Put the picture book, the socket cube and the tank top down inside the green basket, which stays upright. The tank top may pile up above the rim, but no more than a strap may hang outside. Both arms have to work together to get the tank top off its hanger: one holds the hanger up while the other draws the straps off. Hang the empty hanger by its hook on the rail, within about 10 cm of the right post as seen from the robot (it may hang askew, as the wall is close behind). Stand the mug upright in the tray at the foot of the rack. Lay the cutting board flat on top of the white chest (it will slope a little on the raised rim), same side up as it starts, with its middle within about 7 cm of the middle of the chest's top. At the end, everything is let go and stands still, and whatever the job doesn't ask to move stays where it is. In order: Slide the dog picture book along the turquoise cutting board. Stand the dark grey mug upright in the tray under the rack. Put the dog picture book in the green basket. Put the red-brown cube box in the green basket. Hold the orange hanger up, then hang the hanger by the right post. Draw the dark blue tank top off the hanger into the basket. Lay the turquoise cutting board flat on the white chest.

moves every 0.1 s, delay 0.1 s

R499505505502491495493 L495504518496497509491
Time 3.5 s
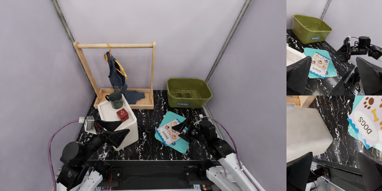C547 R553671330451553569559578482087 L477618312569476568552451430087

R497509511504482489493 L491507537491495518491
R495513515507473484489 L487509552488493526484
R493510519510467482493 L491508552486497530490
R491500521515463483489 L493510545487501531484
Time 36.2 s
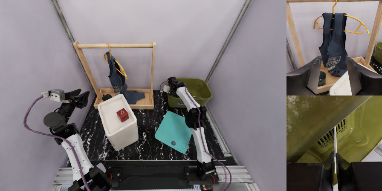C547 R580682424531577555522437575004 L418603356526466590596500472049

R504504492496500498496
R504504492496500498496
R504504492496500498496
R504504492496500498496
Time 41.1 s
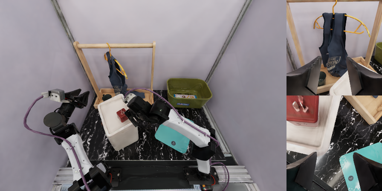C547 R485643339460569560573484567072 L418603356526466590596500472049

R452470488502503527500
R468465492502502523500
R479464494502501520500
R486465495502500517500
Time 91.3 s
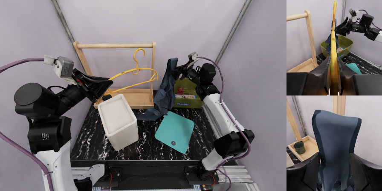C547 R545598399433488574574499567056 L470568329570479569569494428011

R514449478523512493490 L492517518511474495490
R518434470529514491490 L488516523511471495490
R518424465532515491490 L487516526511470494490
R517422464534515491490 L485516526511469494490
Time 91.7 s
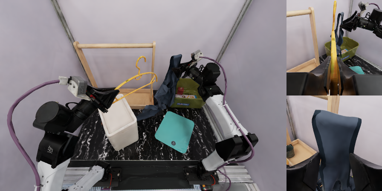C547 R550587395441479578580482557056 L473578330559473576578496438011

R515425466533516490490 L484517525512467493490
R516430468532516489490 L483515522513467491490
R514441473531518485490 L480510527513470490490
R514451477530520482490 L476505532512473489490
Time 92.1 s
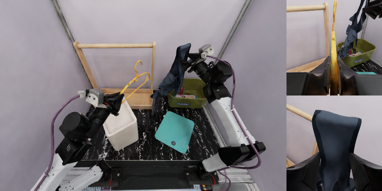C547 R555568388448461576584461538055 L475590336542469585589499455011

R511465483529522477490 L472494542511481490490
R509473487528524473490 L475488549510490491490
R508478489528526471490 L480486557508499493490
R507483491528527469490 L492488559507510495490
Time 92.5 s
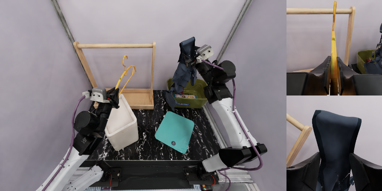C547 R557561386452453575577436509055 L463591353519462591598496478011

R507487493527527468490 L503485555506518496490
R507490494526528468490 L508476548508522496490
R507490494526528468490 L516468538510525496490
R505491494526528468490 L519461530512525496490
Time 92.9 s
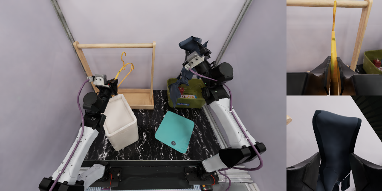C547 R559557386456448573554419476055 L460596376527467591595494470011

R504492496526527467490 L522461528512525496490
R503494497525527467490 L521466529510524497490
R501498504523524470490 L520470530509523497490
R499504512520521473490 L518473531507522498490
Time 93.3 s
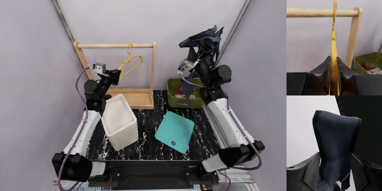C547 R561553384457442569522419446055 L464590390543463582587493451011

R495511525514513479490 L514476516507517498490
R493516535509507484490 L510480502506511498490
R491516540505500489490 L507483490506507498490
R489511539505496493490 L504480487507504499490
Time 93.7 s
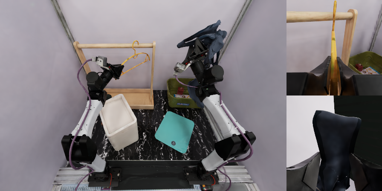C547 R560558396455443569503422437055 L467589397553462576580493441011

R489506535505493495490 L502481489507503499490
R489504534505492497490 L501482490506502498490
R489506535503490497490 L501483491506501498490
R489508537502490498490 L500486493504500499490
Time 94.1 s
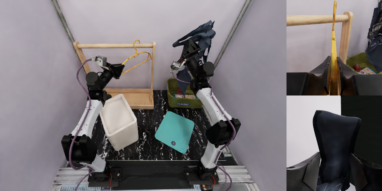C547 R558561409450441564504425434055 L468586396554459573579494439011

R491507524501492498490 L499491495
R493505511500494499490 L499495497
R494501499499496499490 L499498498
R496494493
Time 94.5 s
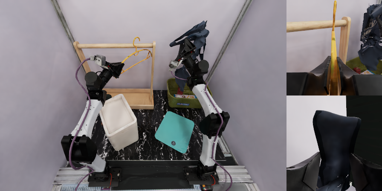C547 R556564417446442561507425434055 L468584395554457572579495438011

R497494493
R497494493
R498495494
R498495494 L500503502
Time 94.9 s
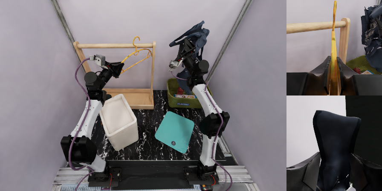C547 R556564417445442560507425434055 L468583394554457572579496438011

R499495495 L500504502
R500495495 L500504502
R501495495 L500504502
R501495495 L500504502
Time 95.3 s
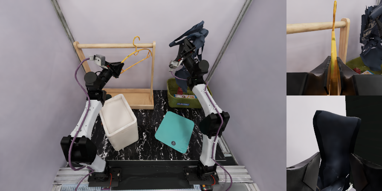C547 R556564417445442560507425434055 L468583394554457572579496438011

R500496496 L500503502
R500498498 L500503502
L500502502
R500504503
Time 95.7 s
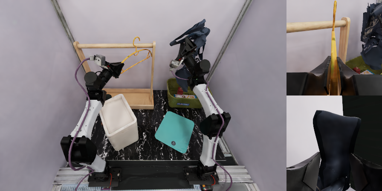C547 R556562415445441559508426433055 L468584394554457572579495438011

R500505504
R500505504
R500504504
R500504504
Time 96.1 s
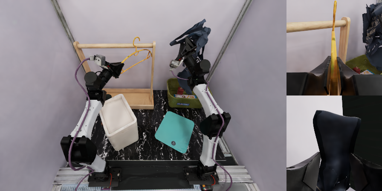C547 R556562415445441559508426433055 L468584394554457573579495438011

R499504504
R500504503
R500503503
R500503503
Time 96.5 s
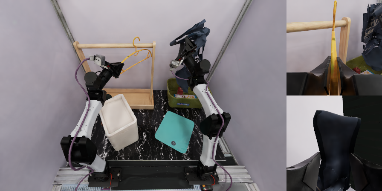C547 R556562415445441560508426434055 L468584394554457573579495439011

R500503503
R500503502
R500503502
R499503502
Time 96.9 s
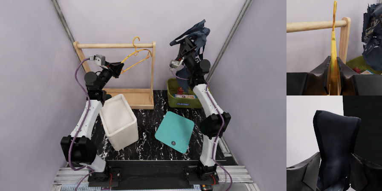C547 R556562415445441560508426434055 L468584394554457573579495439011

R499503502
R500502502
R500502502
R500502502
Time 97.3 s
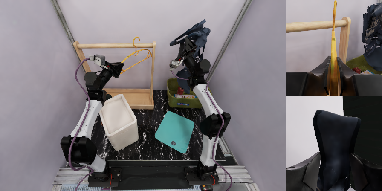C547 R556562415445441560508426434055 L468584394554457573579495439011

R500502502
R500502502
R500502502
R500502502
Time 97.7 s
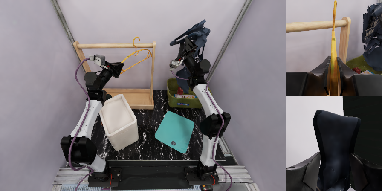C547 R556562415445441560508426434055 L468584394554457573579495439011

R500502502
R500502502
R500502502
R500502502
R500502502
R505515507498501500490 L505503507499501500490
R510528513497503500490 L511506515
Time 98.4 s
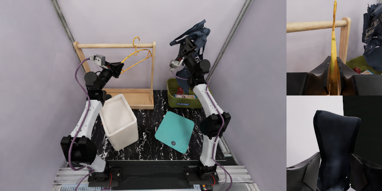C547 R556563415445442560507425434055 L468584394554457573579495439011

R510528512497503500490 L511506516
R518521507500504501490 L516506519499501500490
R525508498505506501490 L518503519
R530508497507507501490 L518499519
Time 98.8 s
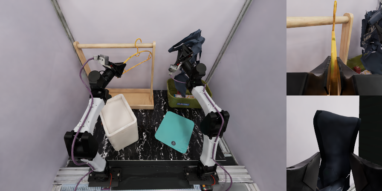C547 R558577423446448566505420441055 L471587401555459573578494438011

R532511498507508501490 L517501519
R532509497508508501490 L513507515
R531508497509508501490 L510510512
R528512498508508501490 L507510507
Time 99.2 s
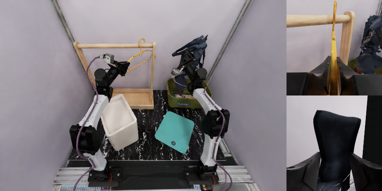C547 R567586426450448570501419441055 L476590406555460574578493438011

R526518500506508500490 L507510506
R519529501503508499490 L506512505
R513537501501507497490 L507518506
R508525498501506498490 L506517506
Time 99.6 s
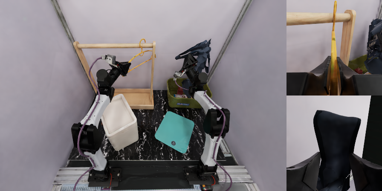C547 R573596428454449573497419442055 L477592407554459573578494438011

R505523495502505497490 L505517505
R505520492502506496490 L504516503
R505515491503505497490 L504513501
R504518491501505496490 L504511501
